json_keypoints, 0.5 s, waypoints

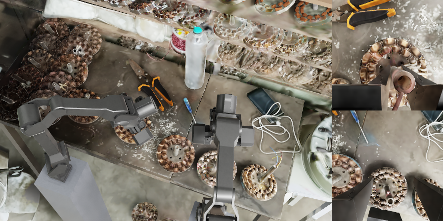R 236 -230 183, 37 2 -93, 25 -96 8, 59. L 246 83 89, 46 4 -89, -54 -78 -32, 13. Camera -371 -259 1313, 49 18 -86, 35 -94 0
{"right": {"points": [191.1, -232.2, 294.5, 226.1, -191.9, 180.0, 245.9, -267.6, 186.4]}, "left": {"points": [190.9, 77.8, 195.5, 237.1, 70.3, 83.8, 254.8, 95.7, 94.1]}}

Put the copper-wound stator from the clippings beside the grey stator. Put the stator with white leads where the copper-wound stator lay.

{"right": {"points": [191.1, -232.3, 294.3, 226.1, -192.1, 179.9, 245.9, -267.6, 186.2]}, "left": {"points": [191.7, 76.0, 191.9, 227.3, 52.2, 73.2, 268.8, 112.8, 99.1]}}
